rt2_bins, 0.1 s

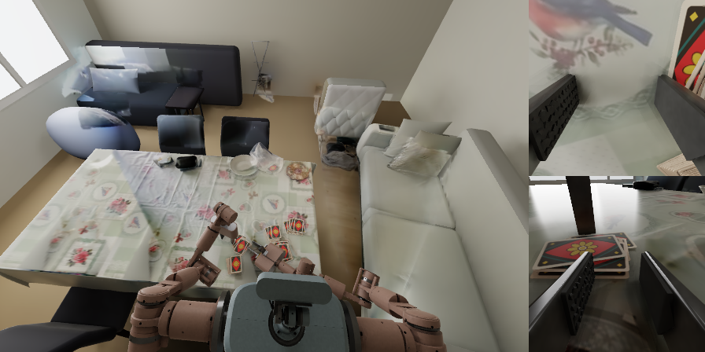R 421 152 16, 54 80 -25, 83 -56 0, 36. L 454 297 13, -1 -1 -100, -34 -94 2, 61. Camera -82 57 1199, 66 4 -75, 8 -100 1

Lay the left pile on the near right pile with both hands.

0 128 128 128 128 128 128 142 128 128 128 128 128 128 49
